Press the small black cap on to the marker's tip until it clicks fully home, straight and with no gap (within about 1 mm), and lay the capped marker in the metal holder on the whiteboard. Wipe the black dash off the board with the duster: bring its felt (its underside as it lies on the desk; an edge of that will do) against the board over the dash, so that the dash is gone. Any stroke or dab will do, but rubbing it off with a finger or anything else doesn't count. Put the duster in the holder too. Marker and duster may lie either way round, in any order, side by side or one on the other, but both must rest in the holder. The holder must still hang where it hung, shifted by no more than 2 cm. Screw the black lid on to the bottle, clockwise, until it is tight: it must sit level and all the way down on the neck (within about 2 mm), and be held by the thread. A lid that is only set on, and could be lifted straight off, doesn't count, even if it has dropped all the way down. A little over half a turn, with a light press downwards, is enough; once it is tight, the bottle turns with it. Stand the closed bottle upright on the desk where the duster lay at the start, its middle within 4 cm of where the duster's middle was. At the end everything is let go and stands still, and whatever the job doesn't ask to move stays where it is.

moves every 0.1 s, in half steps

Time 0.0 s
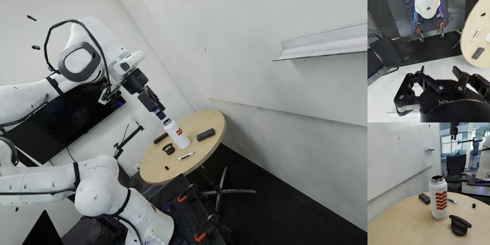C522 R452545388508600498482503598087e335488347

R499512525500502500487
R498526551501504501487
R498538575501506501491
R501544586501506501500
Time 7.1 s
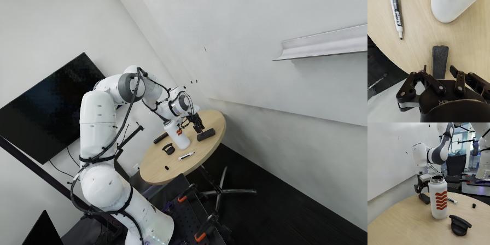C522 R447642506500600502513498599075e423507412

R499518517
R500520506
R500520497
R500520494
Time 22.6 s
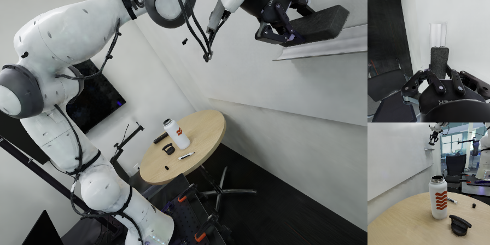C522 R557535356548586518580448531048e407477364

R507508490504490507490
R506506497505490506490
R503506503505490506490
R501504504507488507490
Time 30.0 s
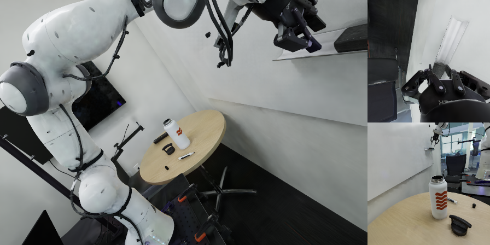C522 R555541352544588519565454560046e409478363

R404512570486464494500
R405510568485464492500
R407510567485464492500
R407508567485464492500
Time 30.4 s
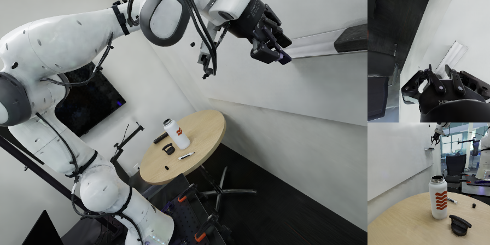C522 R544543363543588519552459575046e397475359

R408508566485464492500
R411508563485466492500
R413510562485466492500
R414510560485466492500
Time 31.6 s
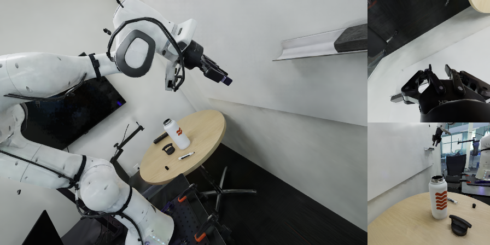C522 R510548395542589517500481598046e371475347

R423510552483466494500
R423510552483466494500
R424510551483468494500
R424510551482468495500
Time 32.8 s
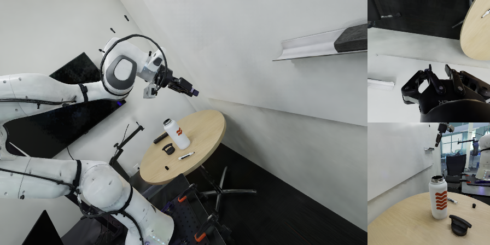C522 R478553426541590517448508585046e360479340

R429508544479468498500
R429508544479468498500
R430508545479468498500
R432508544478468496500
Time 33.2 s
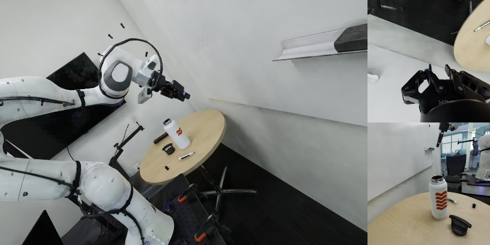C522 R466555436541590516434517573046e359479339

R433508545478468496500
R434508547478468496500
R434508547479468498500
R439510549479468498500
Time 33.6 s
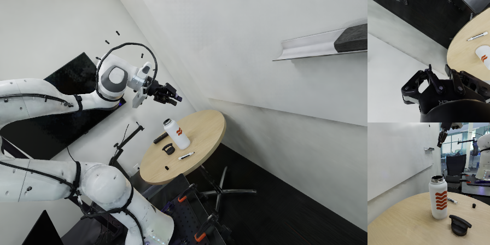C522 R455557445540590516423524558046e360479338

R440510550479468498500
R441510554478468496500
R444510557476468498500
R444508560476470498500
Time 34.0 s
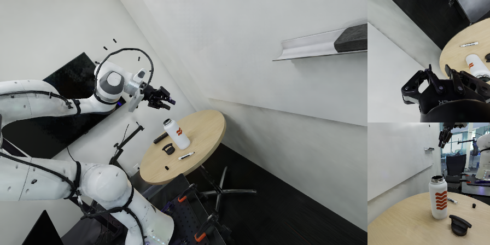C522 R443559453540590516414531541046e362478339

R447506563476470498500
R446504566476470498500
R446504566476468498500
R446504566476468498500
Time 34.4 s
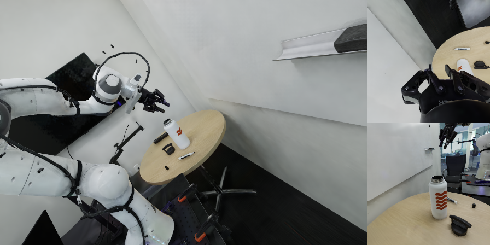C522 R433561463539591515409535522046e365476344

R448506567476468498500
R448506567476470498500
R446506569478470496500
R446506571478468496500
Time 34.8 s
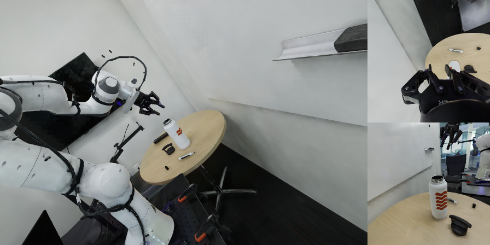C522 R422562472538591514408538502046e368475350

R446506571478468496500
R446506571476468498500
R446506571476470498500
R448506573478470496500
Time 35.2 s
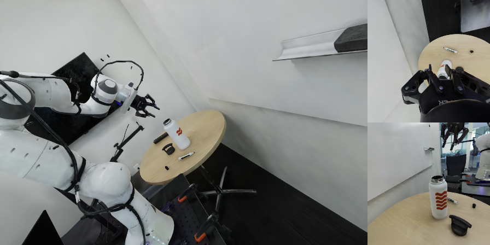C522 R411564482537592513410539482046e371474358

R446510574478468496500
R446512574478468496500
R446514574475466496500
R446516574475466496500
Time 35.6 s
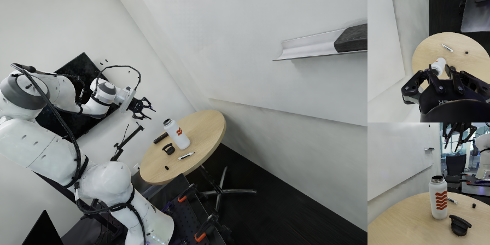C522 R401567491537592512416539461046e374474368

R447520576475464496500
R449524574476464495500
R452528575476464495500
R450532573475464496500
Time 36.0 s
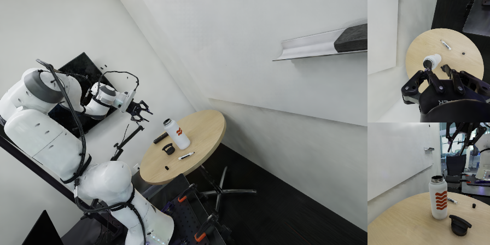C522 R390571501536593511428535441046e377475379

R452538572475462496500
R453542573475460496500
R456550570475458496500
R459554568475458496500
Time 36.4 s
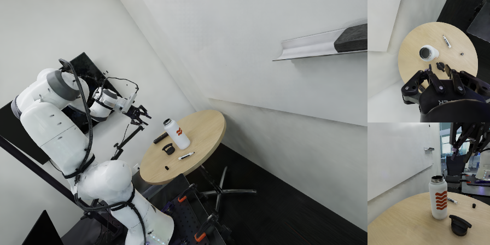C522 R381578509535593509444529422046e380479391

R468558560478462496500
R477556551479466495500
R486548543482472495500
R494530532486482497500
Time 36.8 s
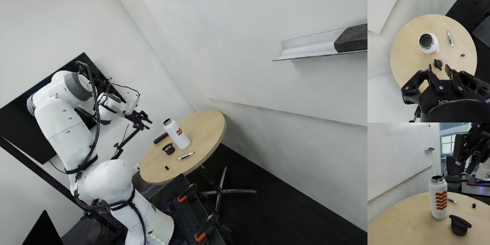C522 R375587515534594508461522411046e381483400

R500524527489486497500
R506520521490488495500
R506520519490490495500
R505518517490492495500
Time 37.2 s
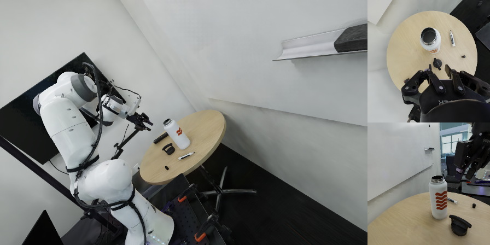C522 R374591517534594507468519407046e382485404

R505516517492494497500
R506516516493494495500
R508516514493494495500
R508516514493494495500
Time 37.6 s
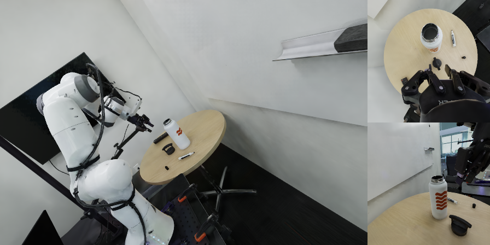C522 R373594518534594507472517405046e382487406

R508510514494496497500
R509504513
R511500515
R512498513
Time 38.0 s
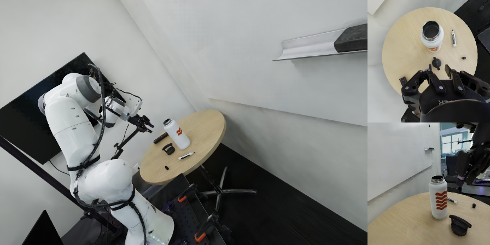C522 R373595518533594506475515405046e383487407

R511498512
R512498510
R511498509
R508500506
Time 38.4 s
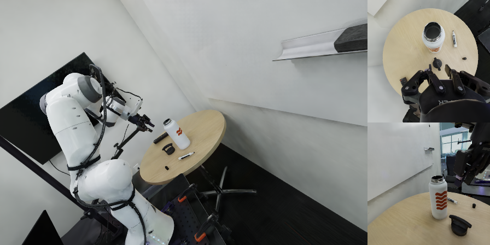C522 R374594519534594506474515405046e383488408

R506500503
hold
hold
hold
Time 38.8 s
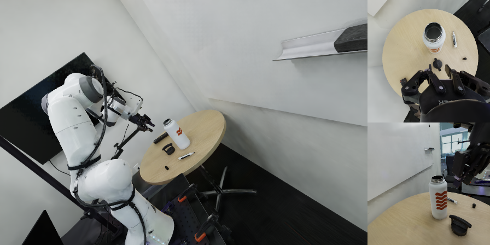C522 R374595520535594505474515405046e383489409

R497528500496488498500
R494556503490476498500
R494584503486468499500
R494600505486464502500
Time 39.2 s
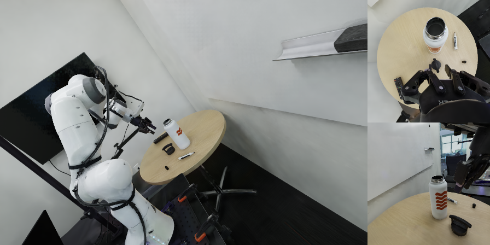C522 R374601519536593503484509402046e383491412

R495606510487464504500
R497602511490466504500
R498574510494474503500
R495562510496478504500
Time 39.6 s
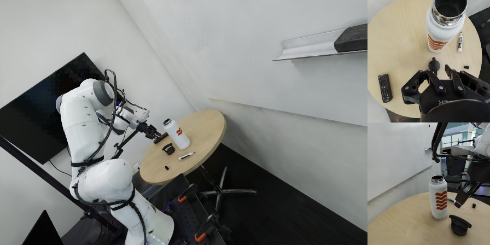C522 R374616519536593501499502400046e385497418

R495552510498482504500
R494548511498482504500
R494542511500486506500
R494538511501490504500
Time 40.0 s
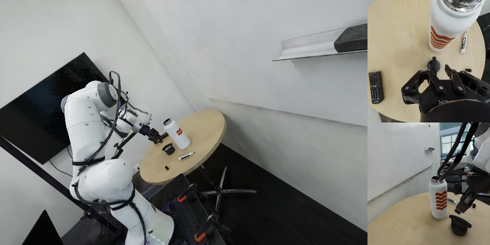C522 R374623519536593501506499400046e386500421

R494532511501492504500
R494528511504494504500
R494526511504494504500
R495524510504496504500
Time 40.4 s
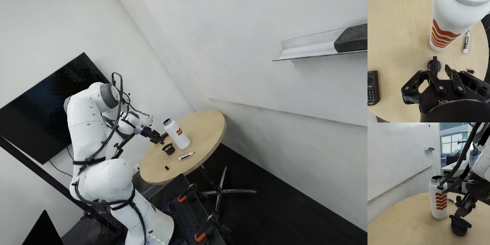C522 R374627519536593501508498400046e386502423

R495522510504496504500
R495522510504496504500
R495516510504496504500
R495512510504498504500
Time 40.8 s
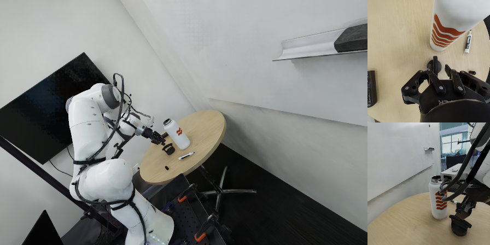C522 R374629519536593501509498400046e386503424

R494506511504498504500
R493504510504498504500
R494504508504498504500
R494504508504498504500
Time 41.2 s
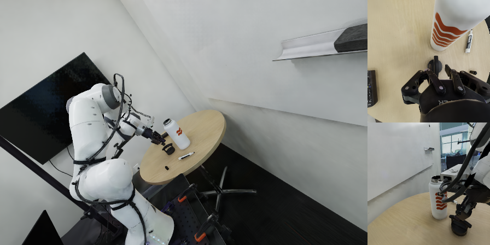C522 R374629520536593502509498400046e386503424

R497504506
hold
hold
R499500496
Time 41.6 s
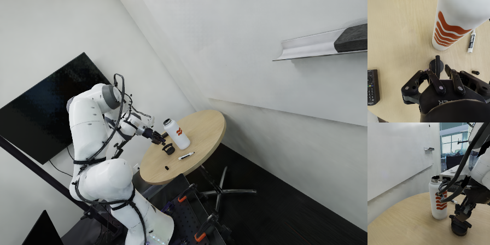C522 R374630521534594503510500400046e386503424

R497500494
R497500494
R500498494
R499498496
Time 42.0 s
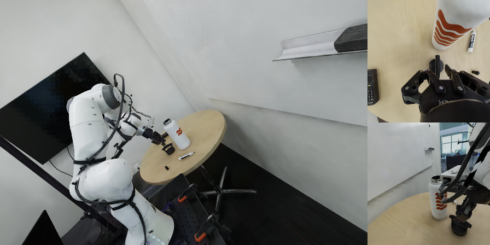C522 R373630520534594503510500401046e386504424

R500496497
R500496497
R500496497
R500510497
R502522496
R502532496
R501528499
R500528503
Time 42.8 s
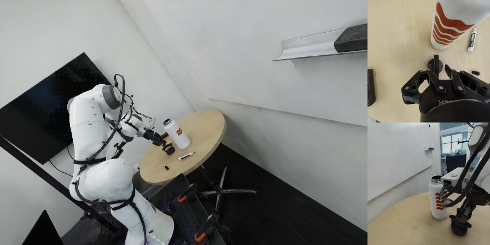C522 R374633519534594503510499401046e387504425

R500528506
R501528507
R501528507
R501528507
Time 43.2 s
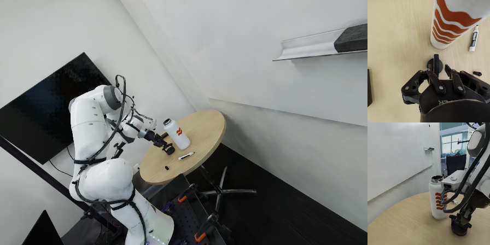C522 R374636518533594502511498401046e387505426

R501528507
R501522510
R501518510
R500512511
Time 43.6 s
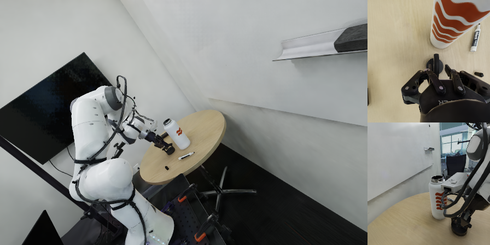C522 R374638518533594502511498401046e387506426

R500510511
R500508511
R500508511
R500508511
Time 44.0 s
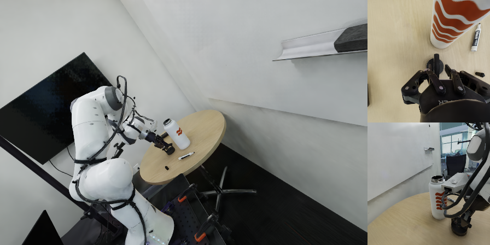C522 R374638518534594503511499401046e387506427

R501506510
R500504508
R500502506
hold
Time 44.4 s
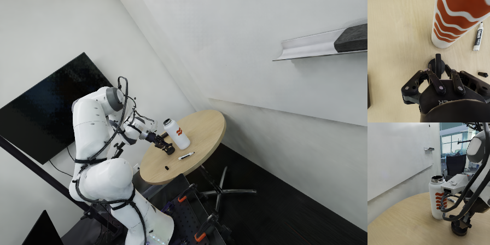C522 R374639520534594503510500400046e387508427

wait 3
R502498496
R503498497
R503498497
R502498496
R502498496
R502498496500498500460
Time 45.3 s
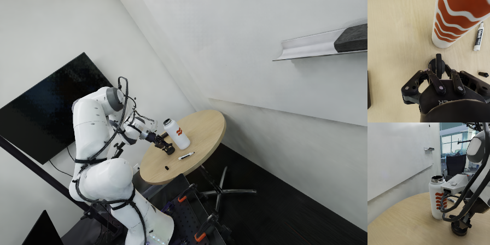C522 R373639520534594503510500400044e387508428

R502498496500498500460
R502498496500498500460
R502498496500500500468
R502498496500500500477
